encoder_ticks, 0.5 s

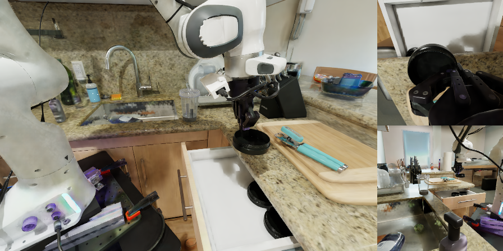R joints -44 -1 11 -140 -1 149 6, 440 -286 283, 13 -11 -99, 63 78 0, 8. Camera 42 -457 512, 62 64 -46, 71 -70 0
1547,2031,2177,456,2039,3738,2115,8

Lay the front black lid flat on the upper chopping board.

1635,2285,2194,865,1971,3562,2149,0
